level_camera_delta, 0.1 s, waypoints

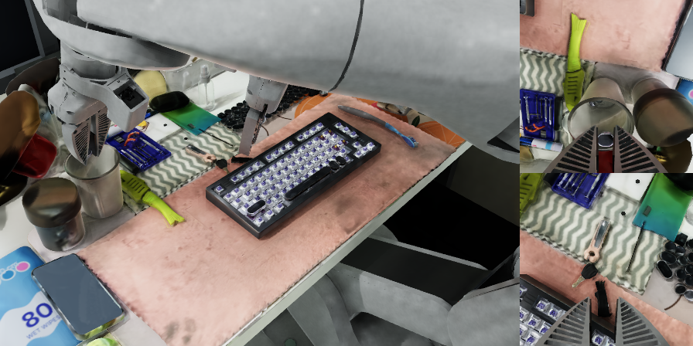R -20 674 843, -22 97 7, 29 0 96, 30. L -277 595 717, -24 95 20, -57 3 -82, 18. Camera 723, 0 67 75, 100 0 0

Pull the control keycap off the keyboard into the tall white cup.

R493498499500500500501 L500499500499500499493
